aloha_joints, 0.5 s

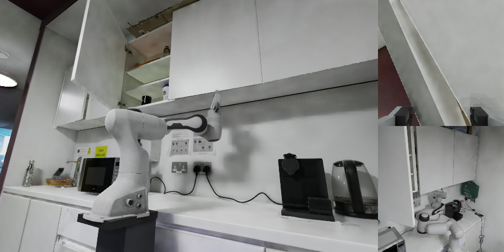R joints -111 -80 81 -136 -102 92 54, 442 -161 630, 0 -6 100, 85 52 3, 58. Camera -517 -570 158, 82 51 25, 52 -85 3
[-1.941, -1.389, 1.418, -2.367, -1.780, 1.598, 0.940, 0.75]

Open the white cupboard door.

[-1.950, -1.384, 1.398, -2.375, -1.816, 1.603, 0.933, 0.77]
